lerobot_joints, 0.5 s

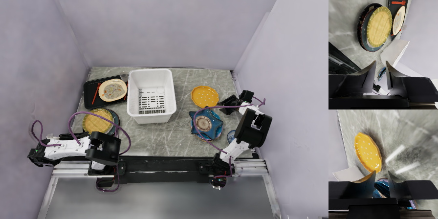R joints -26 98 54 -13 -24 38, 376 -387 65, 63 16 -76, -61 -50 -62, 39. L joints 89 61 45 -79 52 6, 134 398 164, 78 -8 -62, 62 -5 79, 32. Camera -174 17 959, 51 -3 -86, -1 -100 3
{"right_j1.pos": -25.7, "right_j2.pos": 97.7, "right_j3.pos": 54.1, "right_j4.pos": -13.3, "right_j5.pos": -24.4, "right_j6.pos": 38.2, "right_grip.pos": 46, "left_j1.pos": 89.0, "left_j2.pos": 60.7, "left_j3.pos": 45.0, "left_j4.pos": -78.9, "left_j5.pos": 51.9, "left_j6.pos": 5.5, "left_grip.pos": 37}

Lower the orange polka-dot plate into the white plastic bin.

{"right_j1.pos": -25.0, "right_j2.pos": 98.4, "right_j3.pos": 53.5, "right_j4.pos": -12.8, "right_j5.pos": -24.3, "right_j6.pos": 38.8, "right_grip.pos": 46, "left_j1.pos": 89.0, "left_j2.pos": 60.7, "left_j3.pos": 45.0, "left_j4.pos": -78.9, "left_j5.pos": 51.9, "left_j6.pos": 5.5, "left_grip.pos": 36}
